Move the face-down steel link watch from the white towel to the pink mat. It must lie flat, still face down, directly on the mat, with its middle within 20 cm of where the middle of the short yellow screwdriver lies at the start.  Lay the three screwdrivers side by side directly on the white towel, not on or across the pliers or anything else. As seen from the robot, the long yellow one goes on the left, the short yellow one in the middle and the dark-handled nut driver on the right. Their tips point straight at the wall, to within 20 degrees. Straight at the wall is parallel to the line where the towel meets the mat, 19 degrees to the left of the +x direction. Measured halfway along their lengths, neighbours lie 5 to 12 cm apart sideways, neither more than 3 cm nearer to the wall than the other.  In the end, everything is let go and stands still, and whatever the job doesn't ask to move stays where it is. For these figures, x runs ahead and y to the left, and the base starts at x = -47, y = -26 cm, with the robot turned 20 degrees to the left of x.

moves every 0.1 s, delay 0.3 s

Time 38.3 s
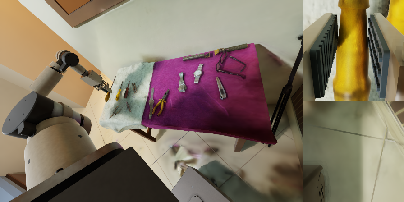C550 R567712190525594523572498430077e526612116 L354630379500600500599500487019e331552320 E549569

L498512499
L500506500500500500518
L500502500500500500518
L500500500500500500515
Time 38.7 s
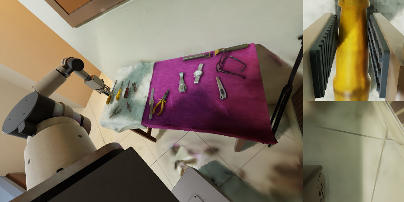C550 R567712190525594523572498430077e526612116 L352638379499600500599501487019e330551319 E549569

hold
hold
hold
hold
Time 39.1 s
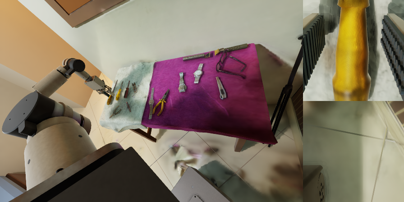C550 R567712190525594523572498430077e526612116 L352639379499600500599501487035e330551319 E549569

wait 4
L500489500
L500478500
L498466501
L496457502
L494457504501500499518
L493459504501500499518
